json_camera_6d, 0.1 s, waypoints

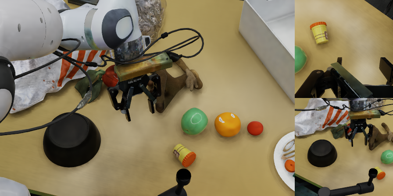R -20 44 1172, 17 89 42, -91 30 -27, 61. Camera 1124, 0 -59 -81
{"arm": {"position": [-0.020, 0.044, 1.172], "rotation": [0.365, 0.338, -0.867, -0.915, 0.303, -0.268], "gripper": 0.061}}

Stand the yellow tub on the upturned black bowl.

{"arm": {"position": [0.040, 0.061, 1.162], "rotation": [0.459, 0.561, -0.689, -0.887, 0.333, -0.319], "gripper": 0.062}}
